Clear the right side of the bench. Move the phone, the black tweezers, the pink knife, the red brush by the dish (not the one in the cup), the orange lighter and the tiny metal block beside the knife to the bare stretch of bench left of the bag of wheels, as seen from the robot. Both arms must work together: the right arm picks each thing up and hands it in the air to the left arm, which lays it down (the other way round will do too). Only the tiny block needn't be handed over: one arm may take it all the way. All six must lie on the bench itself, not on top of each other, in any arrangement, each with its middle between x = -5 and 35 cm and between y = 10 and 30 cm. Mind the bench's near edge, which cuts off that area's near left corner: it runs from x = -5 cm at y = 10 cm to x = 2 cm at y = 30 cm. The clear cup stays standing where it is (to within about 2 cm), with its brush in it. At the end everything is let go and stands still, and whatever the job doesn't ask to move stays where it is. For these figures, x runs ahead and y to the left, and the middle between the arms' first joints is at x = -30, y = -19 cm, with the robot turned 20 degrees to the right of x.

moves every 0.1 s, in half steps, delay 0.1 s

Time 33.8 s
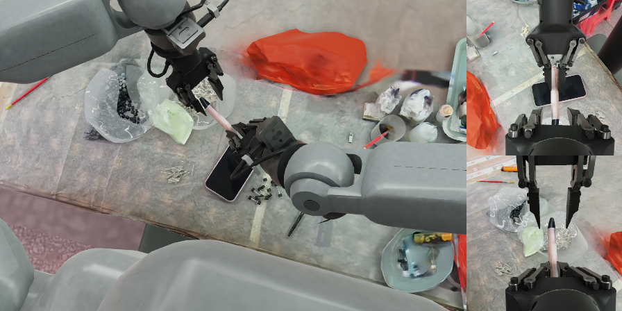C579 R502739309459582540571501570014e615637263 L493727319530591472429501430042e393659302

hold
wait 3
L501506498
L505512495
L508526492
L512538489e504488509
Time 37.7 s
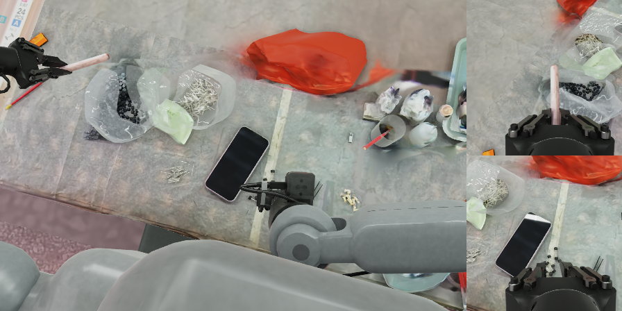C579 R526753282495594534599509491025e615656257 L413749344551582527541505409014e360635260

R532534461487536497500e492510508 L392584529497458497490
R534532465489534497500 L394594529500466498490
R530532462487534499500 L407590523498478499490
R533534459487536497500e500514492 L414584519498486500490
R531530467489532497500e501508496 L442564516500492502490e515556517
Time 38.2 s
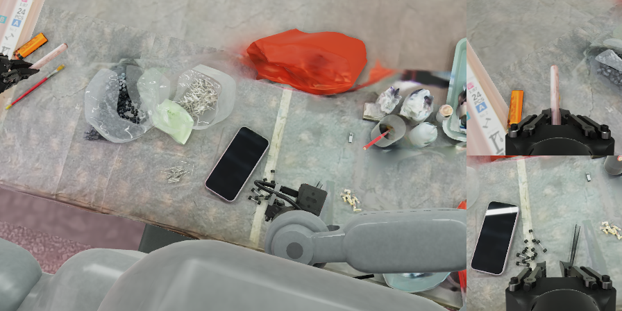C579 R533761272505597524591505459025e614661256 L391769352546580539563502422014e362642265

R528526470489526499500 L460552506e513550509
R519520479494518500500 L483528504
R516514488496514499500 L490518502
R509508494498506499500 L496508501
R506502500
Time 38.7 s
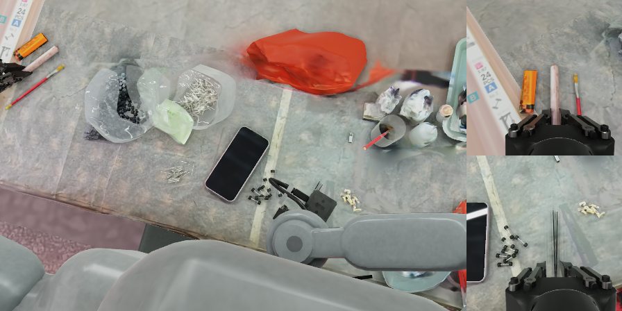C579 R537765268508598517584502446025e614663254 L386777352544580540564503423014e364650267

R506502500
R504502499
R504502499
R504502501
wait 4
R504506499 L500500500500500500519
R506514499 L500498500500500500519
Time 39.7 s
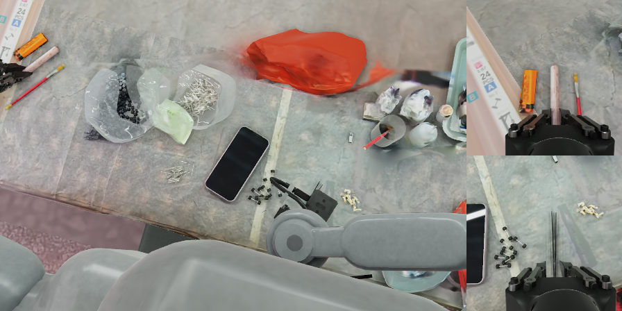C579 R538766268509598517584502446025e615663253 L386777352544580540564502423016e364649267

R509528502 L500488498500500500516
R511538503 L500480498498500500505
R511542503498502500500 L500462500
R511544501 L503446503
R507534502 L503444503
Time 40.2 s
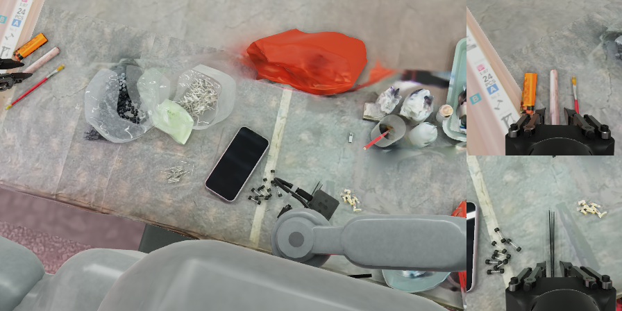C579 R540775269509598517584502445025e615665252 L385770352544581539564502423032e363646266

R504524501 L505448503
R499512502 L507462502
R499504502 L505474503
R497502503500500500475 L504488501
R497502503500500500475 L500494502
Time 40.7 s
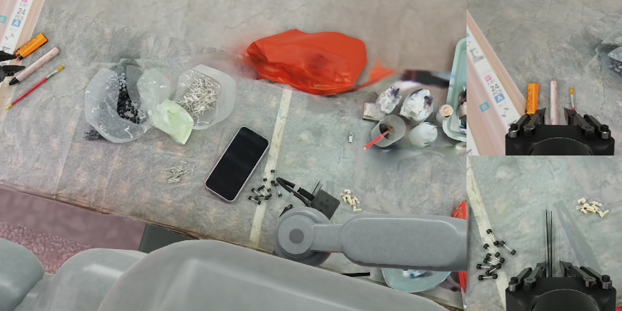C579 R541778269509598516583501445015e615666251 L386762352544581539564502423032e361640263

R494500501500498500486 L500496500
R496500499500498500494e500508494 L500496502
R496500501500500500494e500506492
R498500500500502502494
hold
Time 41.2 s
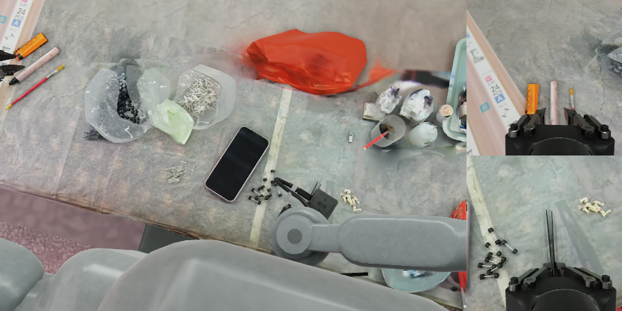C579 R540778269509598516584501445007e614667250 L386762352544581539564502423032e361640263

hold
hold
hold
R500492500 L513494495500506500500
R500484500 L525488492500510500500
R495470503502496500494 L555476482500520502500
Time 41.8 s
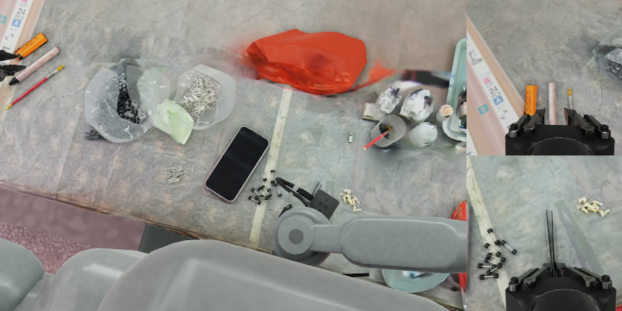C579 R540777268509598516584501445007e615666250 L388761351545581537562502421032e361638262

R494458510502494500494 L580466472501530504500
R481450523506482500494 L609452467501540504500
R473448533511474501494 L622446461501544506500
R463454542513464503494 L629442462501546504500
R456460546515456502494 L628444458501546504500
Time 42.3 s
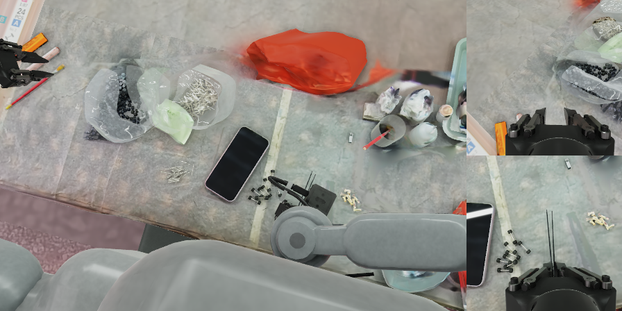C579 R536766274505597523592504461007e615661254 L412750343550584521531505405032e360636261

R453462551517452502494e488456542 L627444462501546506500
R451462549517452502494e489452540 L630442459501546504500
R454460555519452501494 L630442461501546504500
R453462553517454502494 L624444461501546506500
R455462550517454502494 L628442460503546503500
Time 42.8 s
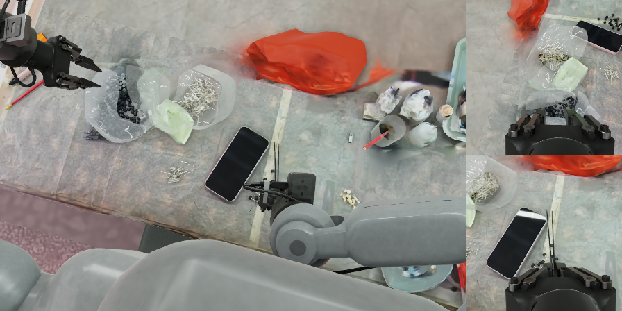C579 R524757286491593536600509504007e614651261 L443736333549587500491505401032e363642267

R453460553517454502494 L624442461501546504500e536570553
R455462550517454502494 L622446461501546504500e549578566
R456462554517454502494 L626448460501546504500
R460464553516454500494 L622466461501546506500
R458462556519454501494 L622482461501546504500
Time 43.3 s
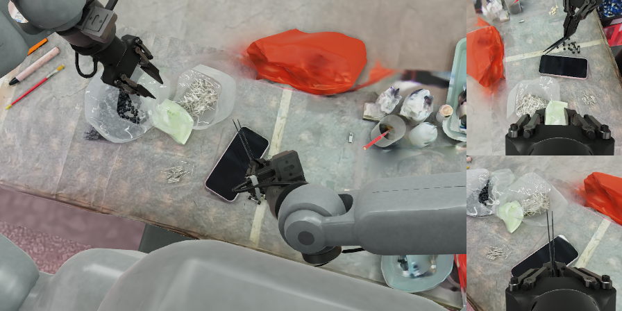C579 R511748298471587541588507546007e614641264 L474724324540590482451504413032e376656284

R465466548516460500494 L604506464501540504500
R471472542514466499494 L592520471501534506500e583512576
R479478532510476500494 L561524479499524504500e557492556
R487486522506484500494 L538518488501516504500
R494494510502492500494 L514512497500506502500
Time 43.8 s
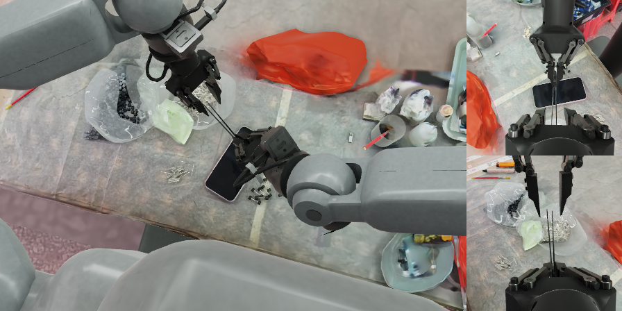C579 R504742306459582540572502569007e613633266 L494727317531591472430502429032e393662300

R499498504 L505504497
L498504500
hold
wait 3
L501506498
L503512497
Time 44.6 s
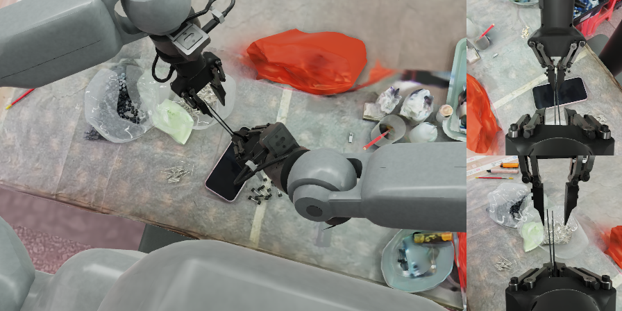C579 R504742307459582540572502570006e613632266 L495727317531591472429502430032e394661301

L508526492
L513538486e507486513
L512544483e508482515
L507542486
L508528490
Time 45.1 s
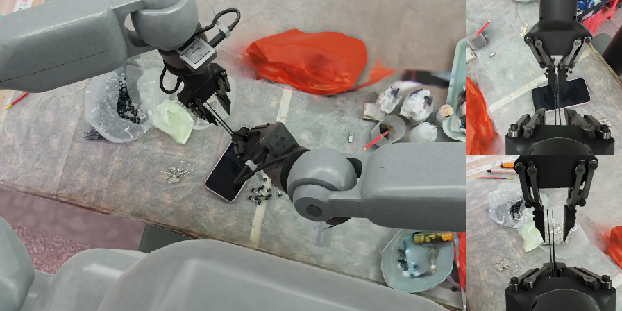C579 R504742307459582540572502570006e612632266 L498736314531591472429502430032e395660302

L506518492
L504508499500500500468
L501504498500500500468e503482512
L502502500500500500479e502480510
L500498502500500502492
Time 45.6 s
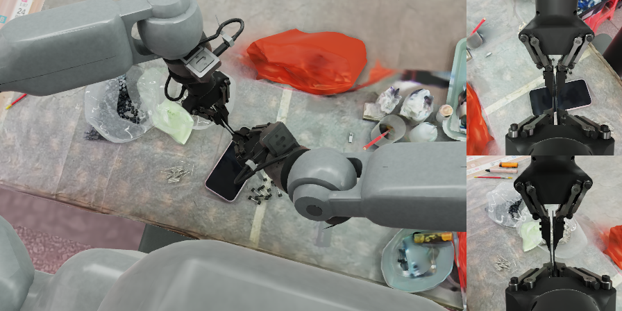C579 R504742307460582540572501570006e612632266 L499739313531591472429502430008e396660303

L500498502500500502492
L500498502500500500492
hold
hold
R500500498500500500519
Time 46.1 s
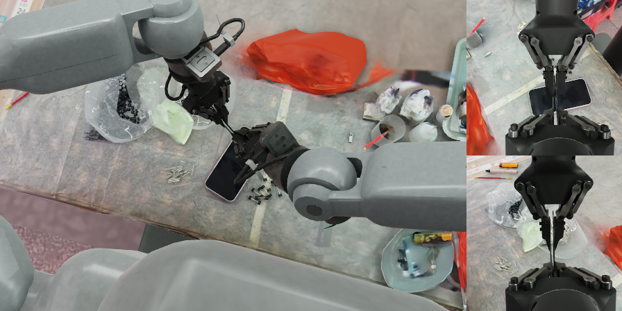C579 R504742307459582540572502570006e613632266 L499739313530591471429502430008e397659304

R500500498500500500519
R505492495500500500516
R511486493500500500505 L498502499
R516482490498506500500 L476502504501492498492e470480487
R517484487496512499500 L454502507501484496492e447476468
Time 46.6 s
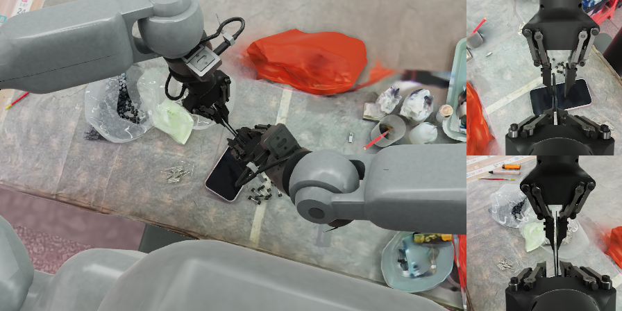C579 R505739305459582540572503569024e613631265 L498739314532591473431503428008e392658300

R511496487494520500500 L417502513500472492492
R505506488491526498500 L398504513499462488492
R496522484487530499540 L374506517497456488492
R488526486487532499540 L371504514499454486492
R490532486487534499540 L363504520499450486492
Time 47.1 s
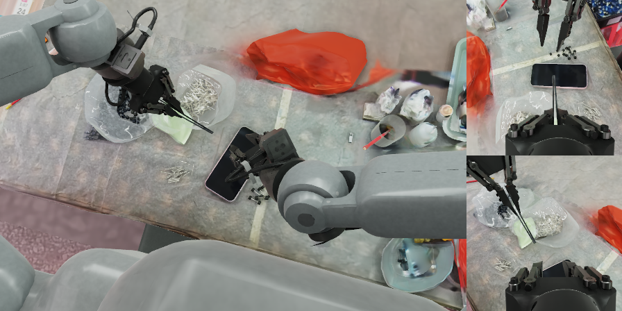C579 R507742302471586541587506548054e610636268 L470739319549586487461509408008e371647280

R488530486487534499535 L364506517499452486492
R488532484485534500523 L363506520499452486492
R486532487485532500512 L360510518497452486492
R488532486487534499500 L359512521497450488492
R491532488487534499500 L357512521497450488492
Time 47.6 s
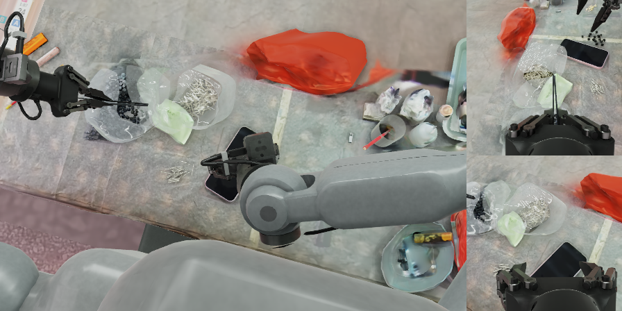C579 R506749300485591539598509516088e601648275 L436740324562577512506510401008e359630256

R488532484485532500500 L358514519499452488492e499440471
R491530488485534498500 L358518519499450488492e503448489
R491530488485536498500 L373542513495452489492
R489532488487536499500e456520521 L388560514497452488492
R490532486487534499500e458512521 L411594506497460488492
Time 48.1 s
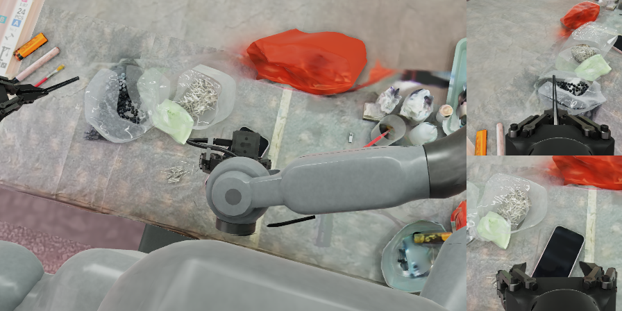C579 R504757296497596529598509483088e592658278 L405746330561568540550506413008e359623252

R495530489487532497500 L426616502496468493492
R496530491487534497500 L443618502497478497492
R493532487487536499500 L451610500498488499492
R493528487487532499500e471518507 L465586499
R493526489487526499500e475514506 L475564498
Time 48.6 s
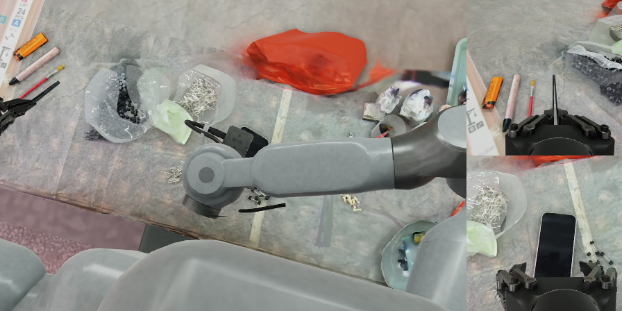C579 R503764293505598518588504453088e584663281 L393772331557566549564502423008e360638261

R496516499493518498500 L485536500
R499512496496512499500 L495522497
R499506494496506499500 L497510497
R501502496 L501504496
L501502496
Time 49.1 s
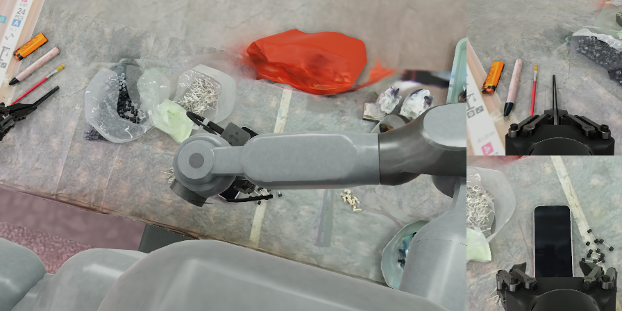C579 R502766293507599514584501445088e581665281 L390777331556566549564502424008e362644264

L501502496
L501502496
L503502495
L501502496
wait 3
R502508501 L501500498500500500519
R504514501 L501500498500500500519
R507528502 L500490498500500500516
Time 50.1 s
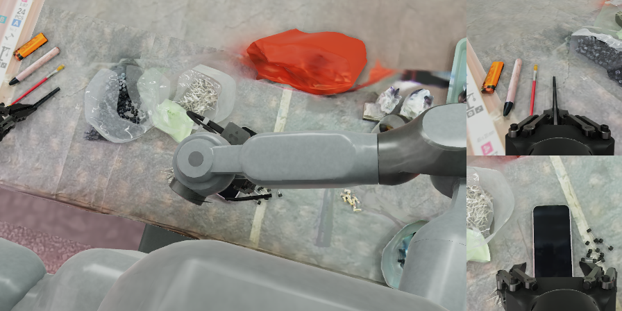C579 R502767293508599513583501445088e581666281 L390777331556566550564502424021e362643263

R510540506 L501480498498500500505
R512546505 L500460502
R512546505 L504444507
R509536502 L504442507
R509526502 L506446507
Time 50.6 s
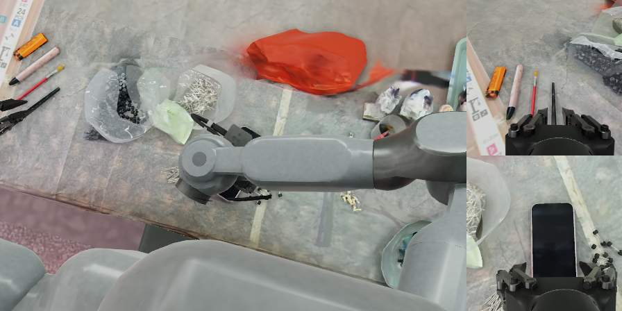C579 R503777294508599513583501445088e581670279 L390768330556567549565502424026e360637260

R504514501 L506460507
R504506501e506510490 L506472507
R502502501502500500460e506510492 L505486505
R502502500500500500460 L501492506
R502500500500500500460 L501494506
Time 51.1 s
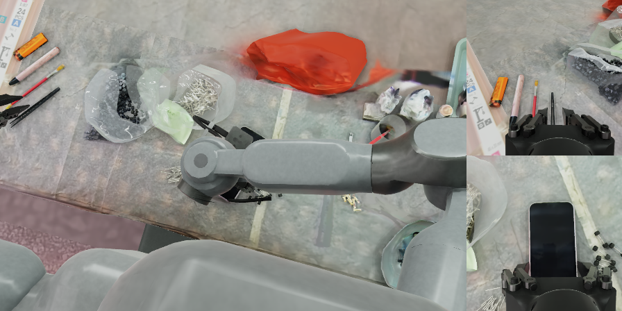C579 R504778295508599514583501445077e581672278 L391763330556567549564501424026e359632258

R502500500500500500460 L501494506
R502500500500500500460 L500494506
R500500500500500500460 L500496506
L499496504
hold
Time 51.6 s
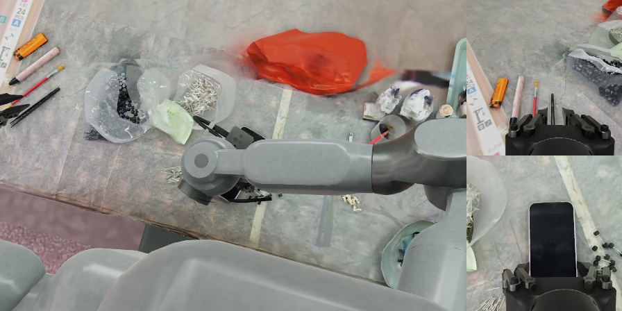C579 R504778295508599513583501445077e581672278 L391763330556567549564502423026e359631258

hold
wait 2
R500494500 L512494499500506502500
R500486500 L524488496500510502500
R500468502 L554474495501520506540
R500452506502498501490 L578464489500528508540
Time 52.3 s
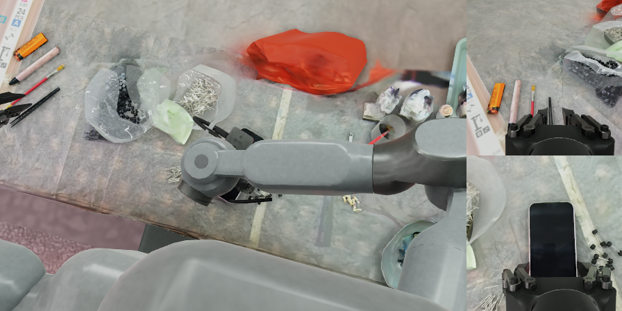C579 R504776293508599512584500445077e582670278 L395761329558569544557504418036e359630257

R499442511507490502490 L603448493502536508540
R500440510509482502490 L616444487502542510533
R501444512513468501490 L623438488502544510522
R503448512516458500490 L625438487502544510511
R504454509519454501490e524426515 L621438488503544512500
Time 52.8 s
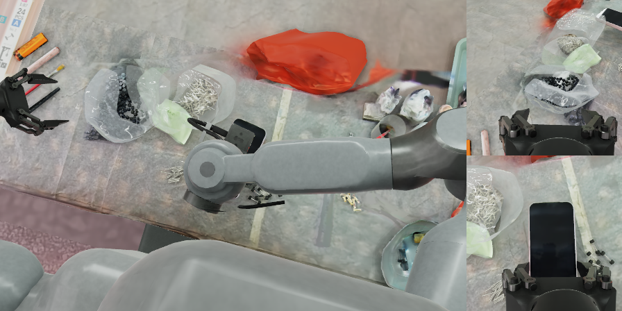C579 R504763295503598522593505464077e586661280 L421748326561576522524509403089e359627255

R505454511519452501490e528422512 L622440486501546512500
R510454514520450499490 L625438487502546510500
R507454513519452501490 L623438488502544510500
R508456508519452501490 L622438486502544510500
R507456513519452501490 L622438486502546510500
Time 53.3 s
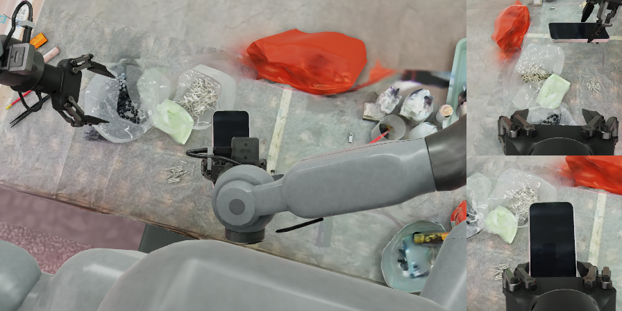C579 R503753297487592536599510510077e594646280 L450733323555583497482509402089e362638263

R509462518519454501490 L618442487502544510500
R509464527519454501490 L619444489502544510500e565602593
R510472532518454500490 L616462487501544512500e585602602
R510474539521454501490 L620478486500542510500
R510478539518460500490 L602502489500538510500
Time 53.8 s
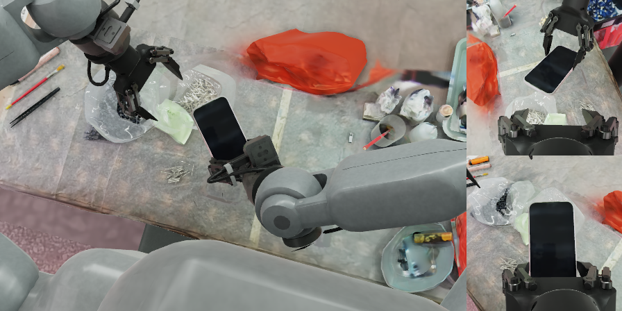C579 R502745302467585540584507554077e603632275 L479723320540589479444505418089e377657285

R514482538514466499490 L590518490500534508500
R507486529510476500490 L560522491500524506500e565498562
R510490524508486500490 L538518495499514504500e540478544
R505494511504494501490 L511510501501506504500
R506496509 L503504497
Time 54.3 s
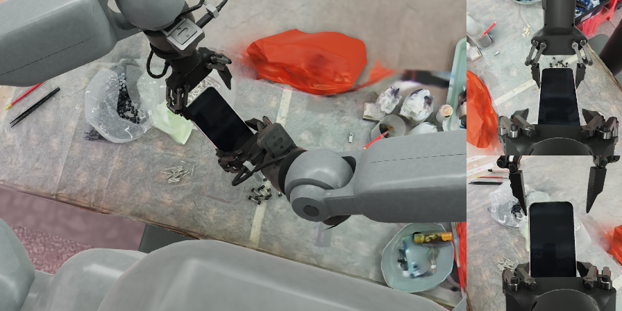C579 R503743307459582539571503570077e607624271 L494726318530591472429502430089e393661301

R501496504 L500502500
R501496504
R501496504
R499496504
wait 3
L503506497
L505512495
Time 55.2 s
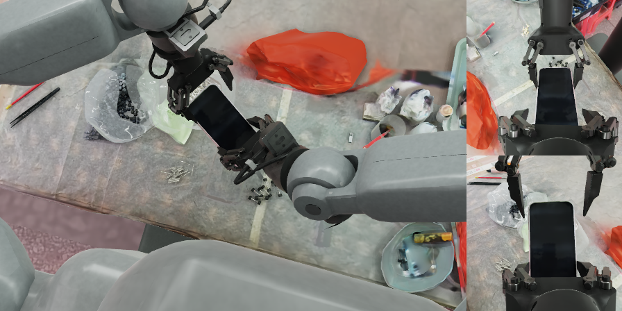C579 R504742307459582540572502570077e607624271 L494727318530591472429502430089e394660301

L508526490
L511538485e505486511
L514544480e507484513
L509542485
L507532488
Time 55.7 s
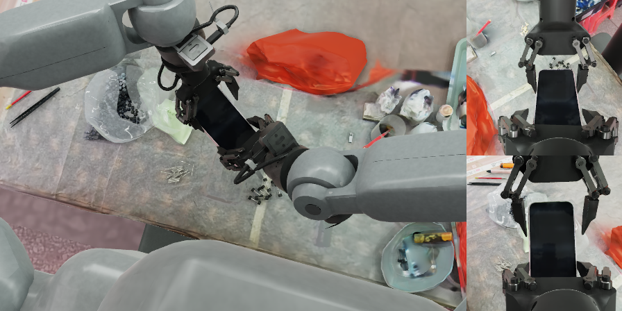C579 R504742307459582540572502570077e607624271 L497735315530591472429503430089e395659303

L504520491
L503510497498500500460e504488507
L501504498498500500460e502480510
L499500502500500502460
L499500502502500500460
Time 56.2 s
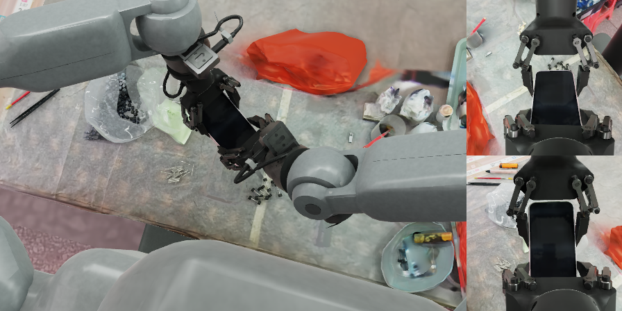C579 R504742308459582540572502569077e607624271 L498738314530591471428502430077e396659304

L500500502500500500460
L500500502500500500460
hold
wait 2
R500500498500500500514
R500500498500500500513
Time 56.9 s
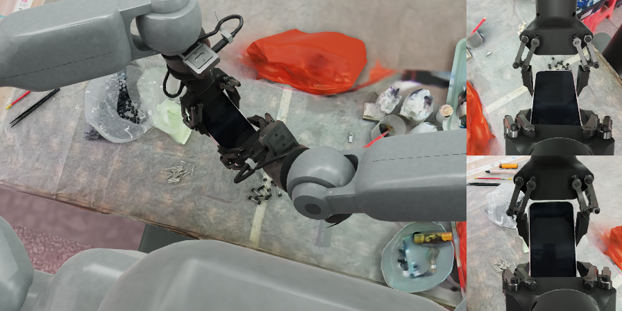C579 R504742308459582540572502569077e607623271 L498738314530591471428502430077e396658304

R504492493500500500511 L498500500
R513486493 L497500497
R530478488 L477500498499490496490e469482483
R544474485500504498500 L458502496500482494490e444478465
R565474486500510498500 L419506496500472492490
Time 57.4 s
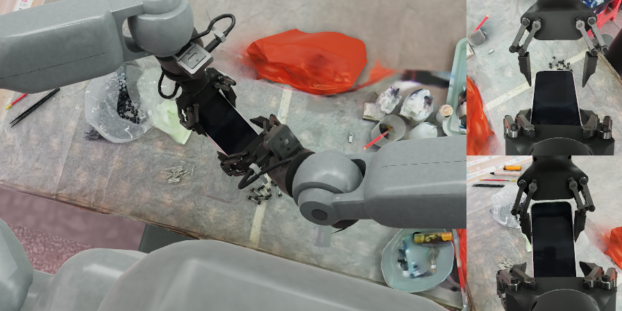C579 R507737304459582540571502570088e612620265 L493739315534591474434504425077e388655297

R577476487502512500500 L398506488499464486490
R588482488502514500500 L377508487499456486490
R594486489500516500500 L372506484498454484490
R597486490500516500500 L367506486498452484490
R597486490500516500500e555500375 L365508488498452484490
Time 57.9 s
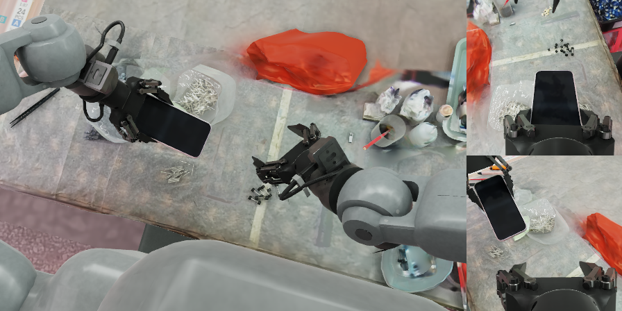C579 R526732300462581544577502563088e624616244 L462741313554584492469510405077e365641270

R595486491500516500500e551508366 L365510486498452484490
R595484491502518501500 L363512487496450484490
R595482491502518501500 L359514490497450486490
R592484489500518502500 L357514490497450486490e503416464
R592480496502518501500 L357514490497450486490e509428485
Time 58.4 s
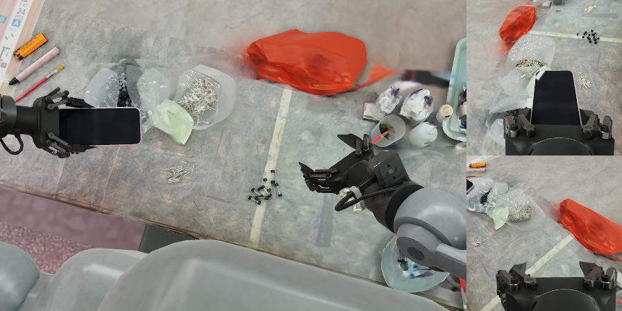C579 R547729296467582547583501556088e631622209 L428743310565574518515511402077e358621248

R590480496503520503500 L355518489497452488490
R587476501506520507500 L370532491499452486490
R583472504506522509500 L380548491497452486490
R595482493503524505500e455518404 L409580490497460488490
R592494479499518502500 L430602493498466490490
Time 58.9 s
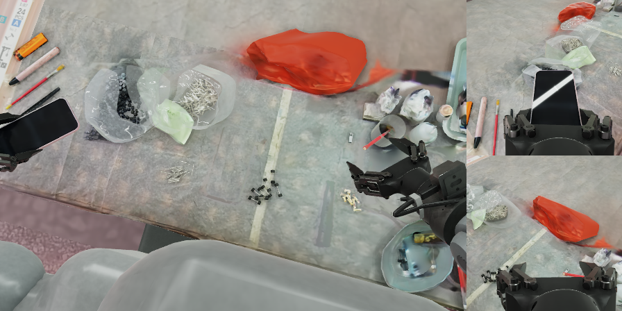C579 R568723295472580553589501546088e624645171 L398752309561565545556505417077e359618250

R593498477498516500500 L456610490497478495490
R596494480500516500500e467490444 L463610493498488499490
R584492483498516500500e475482459 L477584498
R576496483498514500500 L483562498
R552498487500508500500 L488534501
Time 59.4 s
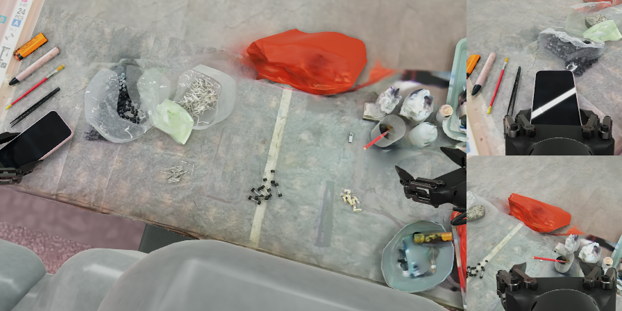C579 R587720291477580556593502536088e618643159 L392776307558564550564501423077e360636260

R539500492500508500500e495474489 L495516503
R519502495e504472499 L497504503
R511508493 L498504499
R503506495 L500504498
R504504499 L500504498
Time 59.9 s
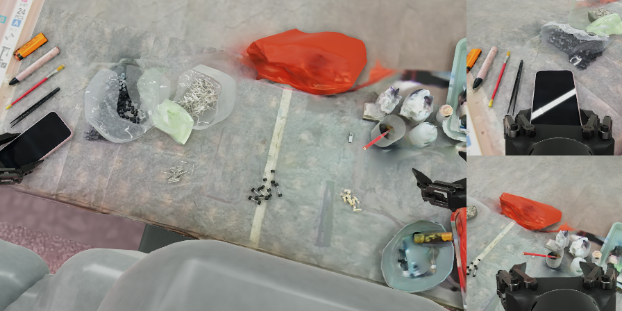C579 R592720290479580557594502533088e617640156 L391777308558563551565502424077e360640260

R504504499 L500504498
R504504499 L500504498
L500504498
L500504498
L500504498
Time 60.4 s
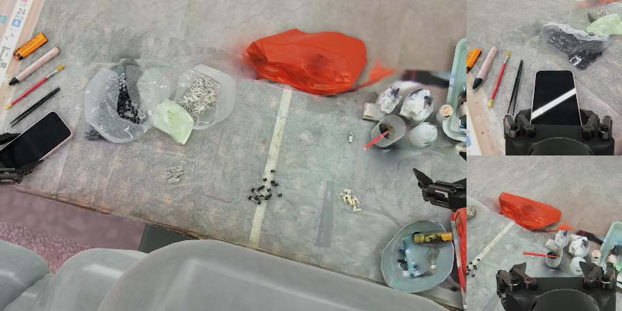C579 R592720290479580556594502533088e617640156 L391777308558563551564502424077e360640260

L500504498
L500504498
L500504498
L500504498
L500504498500500500514
L500502498500500500513
L499492496500500500511
L501482496
L509460502500502502500
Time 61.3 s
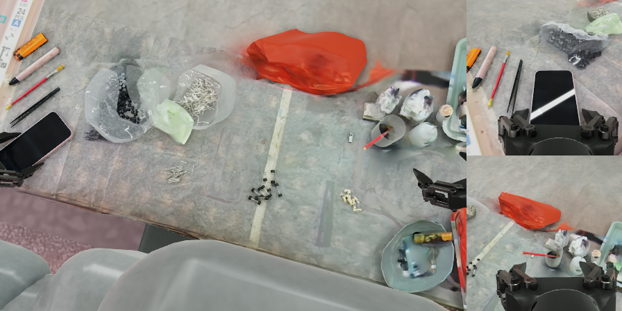C579 R592720290479580556594502533088e617640156 L391776308558564551564502424088e360637259

L519444503
L547428507500508500460
L569422503499512502460
L591412510500514502460
L607410506500518502477
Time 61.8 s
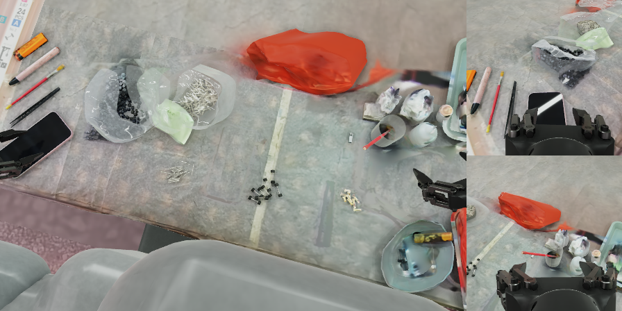C579 R592720290479580556594502533088e617640156 L401760308558568545559503419048e359623257

L619420507500518502489
L624430508501518504500
L633450506501520504500
L636466509501520504500
L640480506499520502500
